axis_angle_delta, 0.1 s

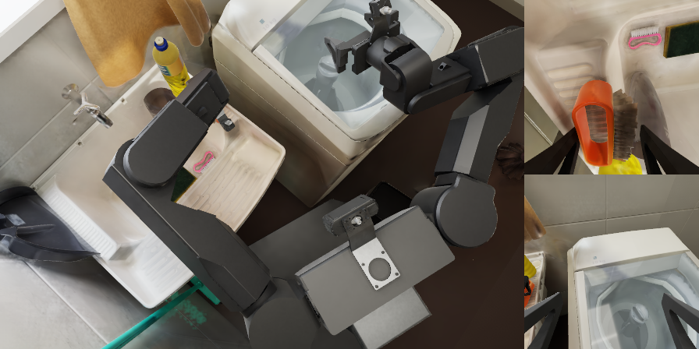R 538 -213 537, 93 3 -37, 5 -100 4, 99. L 656 105 276, 17 3 -98, -19 98 0, 58. Base. Camera 220 172 1127, 22 -12 -97, -49 -87 0

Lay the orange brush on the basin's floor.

right position: 0.0 0.0 0.0; rotation: 0.14 0.71 -0.69 0.1
left position: 0.0 0.0 0.0; gripper: 5.1
base: 0.0 0.0 0.0
